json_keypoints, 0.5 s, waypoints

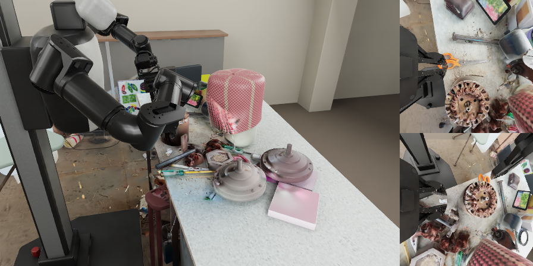R 329 21 86, 11 44 -89, 92 -37 -7, 28. L 310 258 97, 17 -2 -99, -10 -99 0, 8. Camera 197 -1088 720, 21 85 -49, 97 -23 2
{"right": {"points": [315.5, -31.6, 193.1, 306.2, 30.1, 87.8, 350.8, 12.1, 84.3]}, "left": {"points": [289.5, 260.5, 215.5, 308.6, 244.2, 97.3, 311.5, 272.6, 97.3]}}

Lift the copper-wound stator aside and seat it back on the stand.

{"right": {"points": [356.0, -29.9, 255.3, 336.9, 54.3, 168.4, 385.5, 50.9, 168.1]}, "left": {"points": [289.4, 260.8, 215.5, 309.0, 248.8, 97.3, 311.0, 268.6, 97.3]}}
